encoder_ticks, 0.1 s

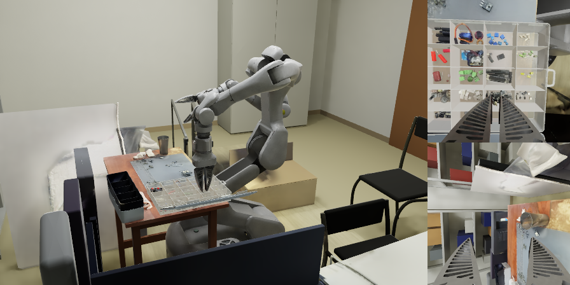R joints -128 17 10 -168 96 -20 -56, 431 -244 241, 93 1 -38, -38 -3 -93, 119. L joints -30 57 138 -103 -31 36 -54, 485 329 49, 0 0 -100, -100 -7 0, 15. Camera 949 1755 809, -32 -88 -34, -94 34 0
596,2239,2165,140,3138,1821,1413,119,1704,2701,3614,876,1694,2460,1436,15

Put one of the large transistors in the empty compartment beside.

596,2239,2165,140,3138,1821,1413,119,1704,2701,3614,875,1694,2460,1436,16
